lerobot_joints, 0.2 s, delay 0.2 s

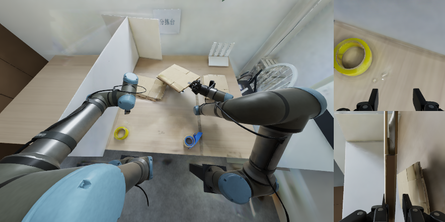R joints -76 -131 -112 48 131 83, 651 -101 187, 57 79 -21, -15 -14 -98, 21. L joints -78 -88 -121 -69 117 -103, 390 376 157, -20 45 -87, 92 39 -1, 50. Camera 102 10 785, 44 7 -90, 10 -99 -3
{"right_j1.pos": -75.8, "right_j2.pos": -130.8, "right_j3.pos": -111.7, "right_j4.pos": 47.9, "right_j5.pos": 130.6, "right_j6.pos": 83.0, "right_grip.pos": 24, "left_j1.pos": -78.3, "left_j2.pos": -87.8, "left_j3.pos": -120.8, "left_j4.pos": -69.0, "left_j5.pos": 117.1, "left_j6.pos": -103.1, "left_grip.pos": 57}

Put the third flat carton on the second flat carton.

{"right_j1.pos": -83.1, "right_j2.pos": -125.1, "right_j3.pos": -121.0, "right_j4.pos": 51.9, "right_j5.pos": 119.6, "right_j6.pos": 85.3, "right_grip.pos": 0, "left_j1.pos": -74.7, "left_j2.pos": -84.2, "left_j3.pos": -131.1, "left_j4.pos": -64.2, "left_j5.pos": 119.4, "left_j6.pos": -108.0, "left_grip.pos": 57}
